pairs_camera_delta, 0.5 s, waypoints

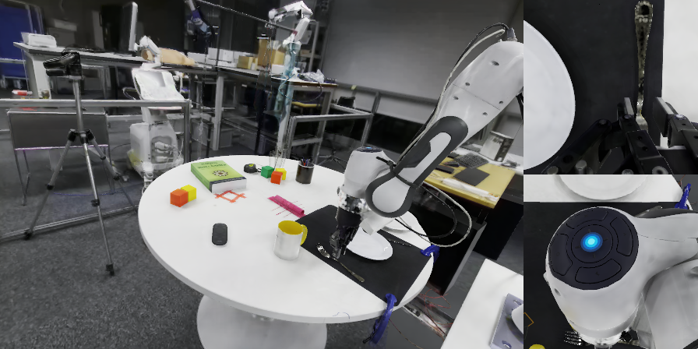R 244 245 855, -12 92 38, -75 16 -64, 25. Camera 558, 13 -91 -38

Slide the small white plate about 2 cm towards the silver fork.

position x=+70 y=-42 z=+34 rotation rx=+0.4 ry=+0.0 rz=+0.4 grip=-17
